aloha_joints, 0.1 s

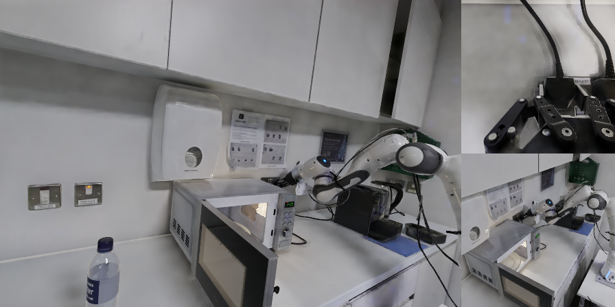R joints -8 27 10 -99 -55 179 51, 821 78 193, 81 3 -58, -4 100 0, 48. Camera -119 960 484, 86 -51 -10, -50 -86 10
[-0.143, 0.468, 0.168, -1.721, -0.964, 3.130, 0.883, 0.54]

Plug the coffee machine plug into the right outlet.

[-0.145, 0.468, 0.170, -1.721, -0.964, 3.130, 0.883, 0.08]
